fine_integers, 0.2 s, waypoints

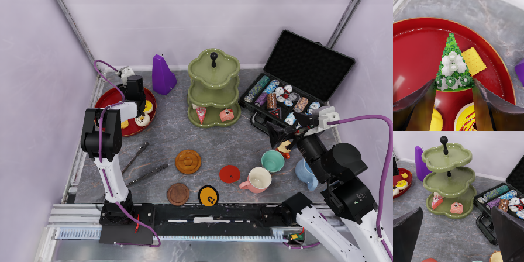R 200 -214 378, 93 37 4, 37 -93 -4, 87. L 528 349 85, 77 47 -43, 51 -86 -2, 43. Camera -163 5 954, 49 4 -87, 2 -100 -3
19959,-21369,37805,-19563,-3365,-20274,8700,52804,34927,8503,-23487,-6322,-14684,4338

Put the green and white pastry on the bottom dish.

19957,-21368,37827,-19552,-3358,-20279,8700,51578,32402,9419,-23176,-6325,-15525,2910
